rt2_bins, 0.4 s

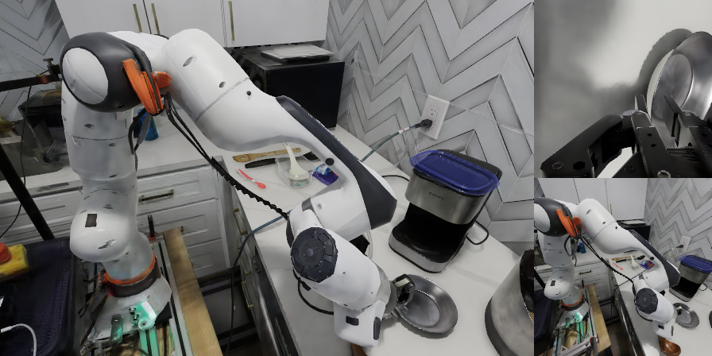R 492 -402 30, 63 -8 -77, 76 -10 64, 21. Camera 119 -564 582, 36 74 -57, 90 -44 -2

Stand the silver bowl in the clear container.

0 128 128 128 128 128 128 194
